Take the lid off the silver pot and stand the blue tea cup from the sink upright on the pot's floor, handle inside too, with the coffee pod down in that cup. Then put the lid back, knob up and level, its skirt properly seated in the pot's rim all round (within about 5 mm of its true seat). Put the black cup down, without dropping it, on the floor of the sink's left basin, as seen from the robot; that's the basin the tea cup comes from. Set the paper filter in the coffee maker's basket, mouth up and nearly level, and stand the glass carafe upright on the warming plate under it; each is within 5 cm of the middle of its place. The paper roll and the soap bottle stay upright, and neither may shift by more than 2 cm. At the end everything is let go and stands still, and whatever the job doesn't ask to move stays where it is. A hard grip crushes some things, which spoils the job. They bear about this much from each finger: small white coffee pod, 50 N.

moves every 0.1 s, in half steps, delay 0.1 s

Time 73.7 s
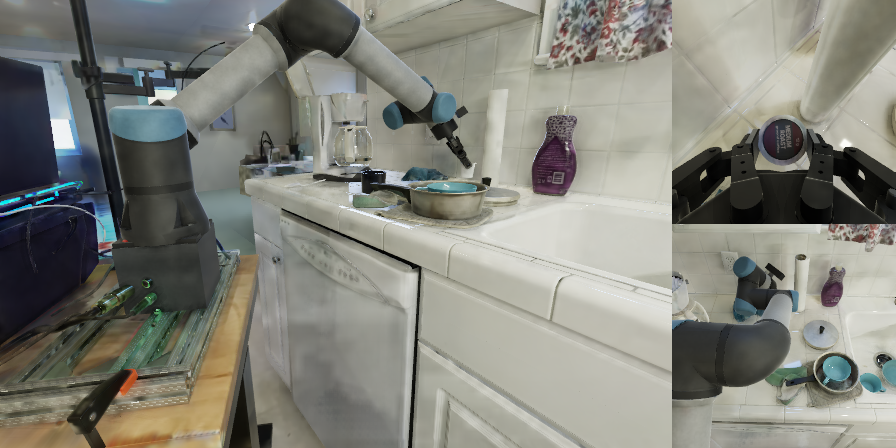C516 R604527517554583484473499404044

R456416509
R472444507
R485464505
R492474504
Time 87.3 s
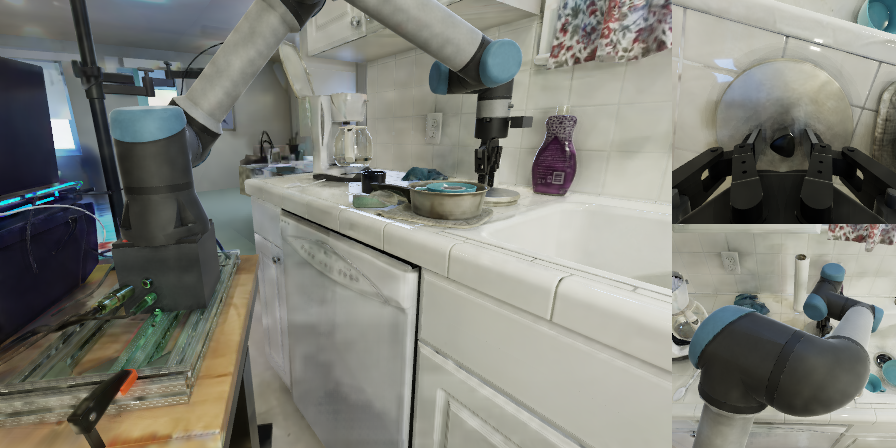C516 R595538459500600500434500425042

R501504498
R501502498500500500472
R503502499500500500480
R501500498500500500482
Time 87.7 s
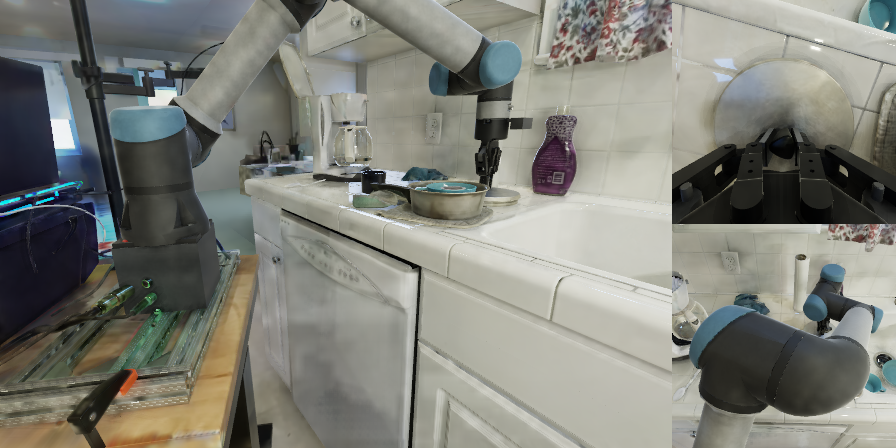C516 R595538458500600500434500425018

R501500498500500500482
R501500498500500500482
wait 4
R499478497
R498454495
R490424488
R485398482
R480378473
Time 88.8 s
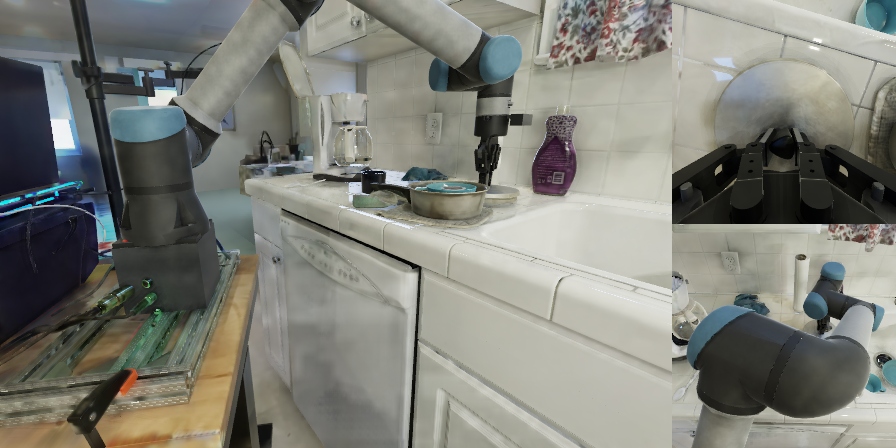C516 R593532458499600500434499425018

R476368468
R480394473
R486422480
R492452486
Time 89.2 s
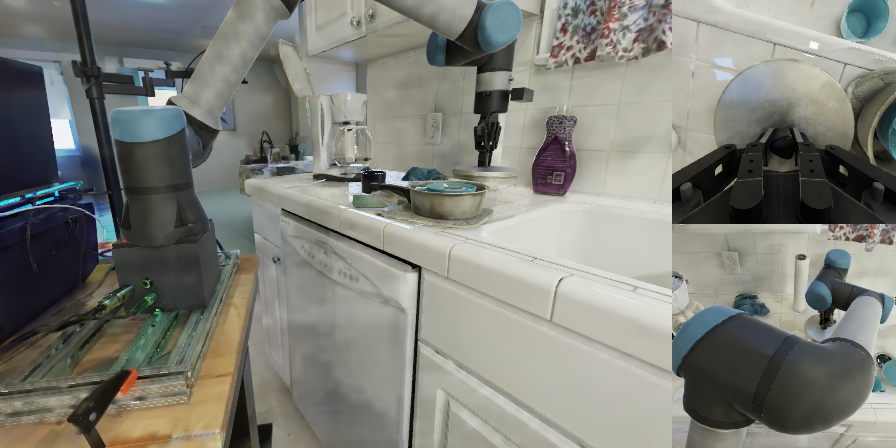C516 R591520455499600500434499424018

R497472490
R500482494
R500486494
R501490496
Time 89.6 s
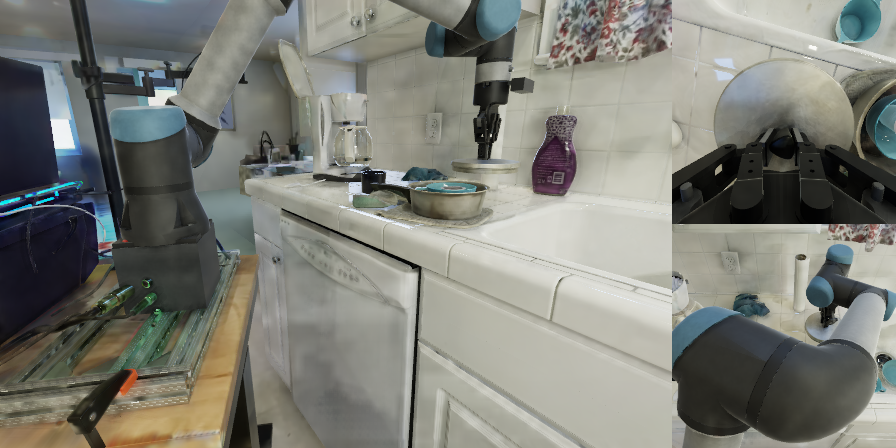C516 R590518454499600500434500424018

R501492496
R501496498
hold
hold
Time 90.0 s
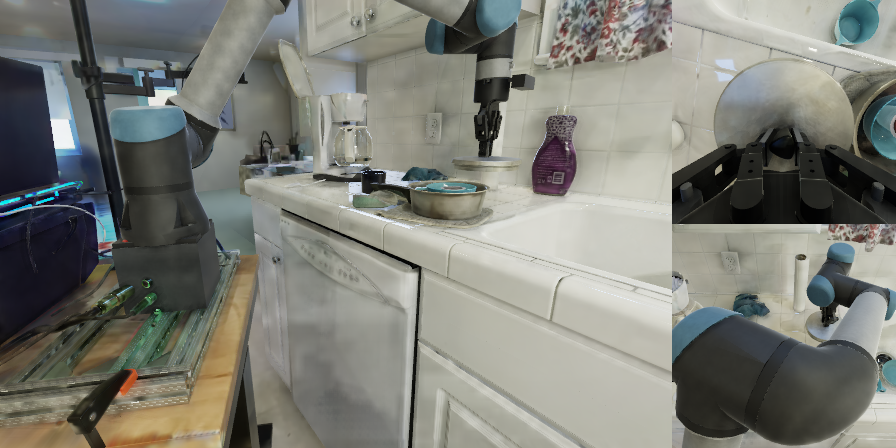C516 R590517454500600500434500425018

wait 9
R493502491
R473500462500504500490
R445496424500508500490
R410490386500514500490
R376490356500518500490
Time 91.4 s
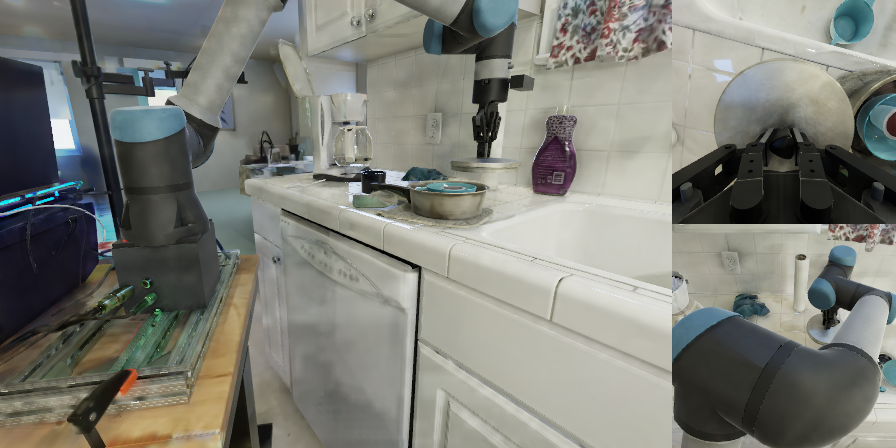C516 R585518446499600500432500426018

R349494344500520500490
R337498348500520500490
R344504369501520498490
R372504401501516498490
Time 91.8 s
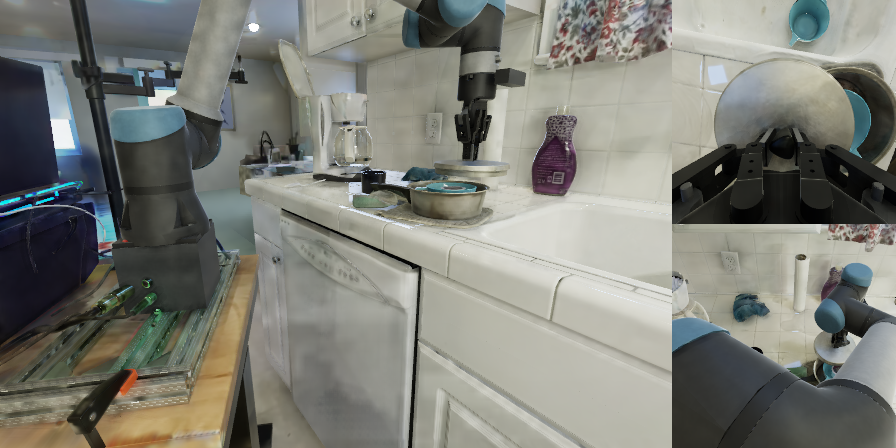C516 R569517430499600500427499432018

R413502436501510498490
R448500462501506498490
R473498479
R487496489
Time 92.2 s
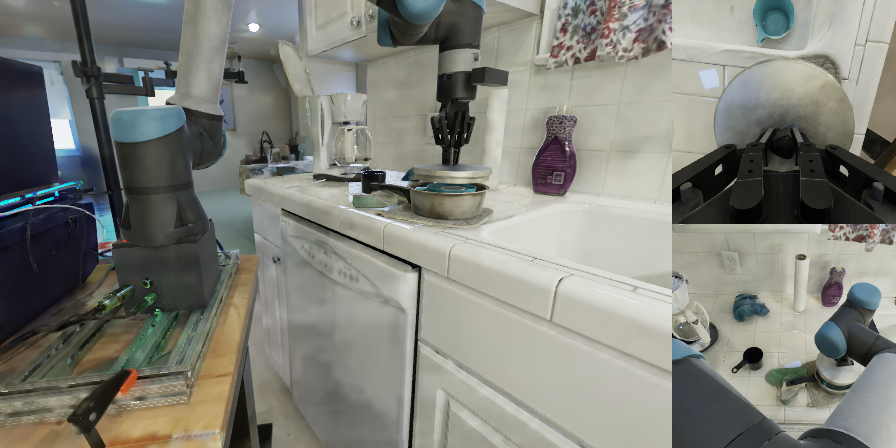C516 R558518423499600501424500435018

R496496494
R499496497
R501496498
R501496498
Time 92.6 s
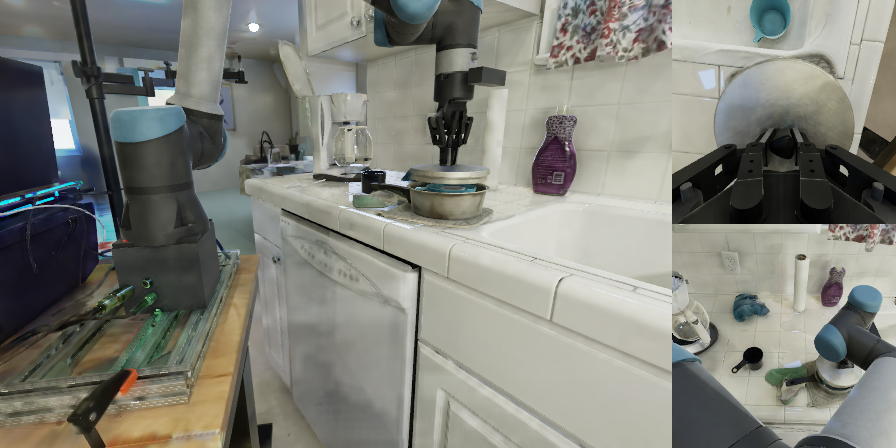C516 R558518422500600501424500435018

hold
hold
hold
hold
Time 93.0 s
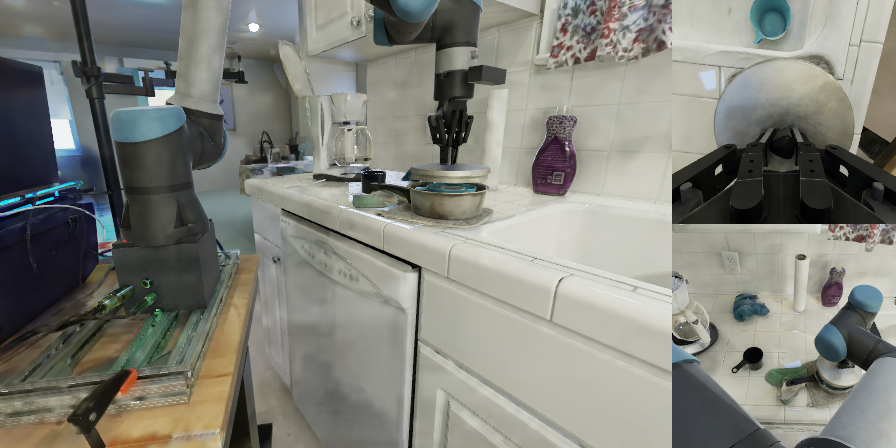C516 R558518422500600501424500435018

hold
R499512502
R499524502
R499536504
R497542503
R497542503
R497538503
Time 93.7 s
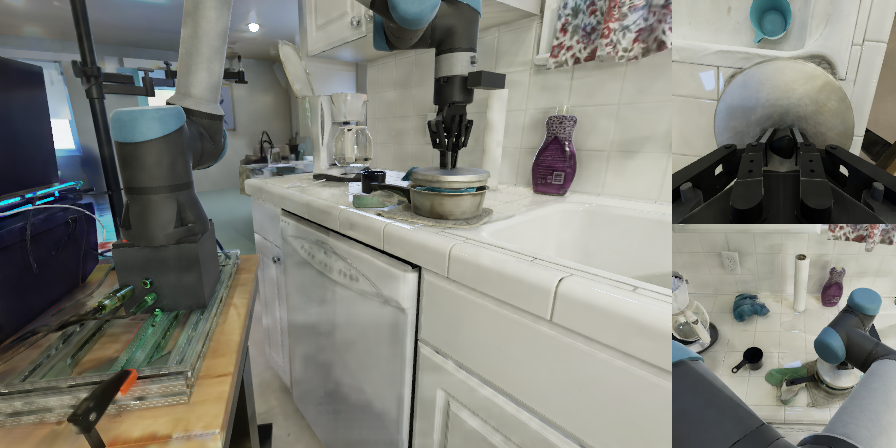C516 R558521422500600501424501435018

R499534502
R499526502499500502522
R499520502499500502522
R499514502499500502522
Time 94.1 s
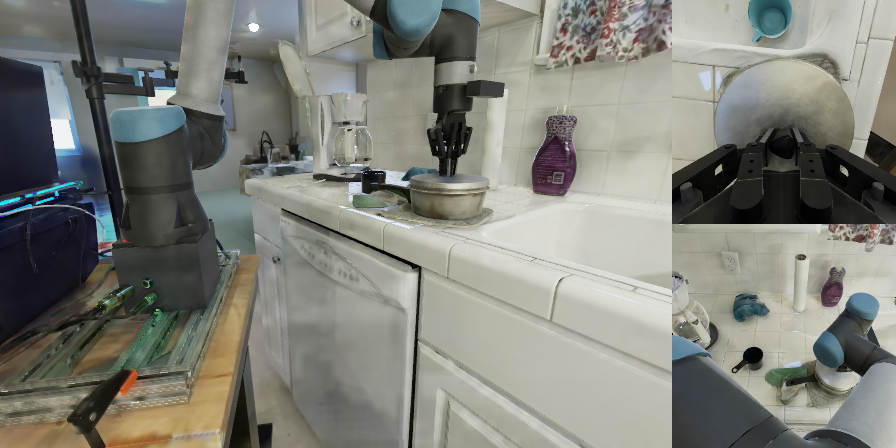C516 R558524422500600501424501435022

R497510503499500502522
R497508503499500502514
R497506503
R497506501
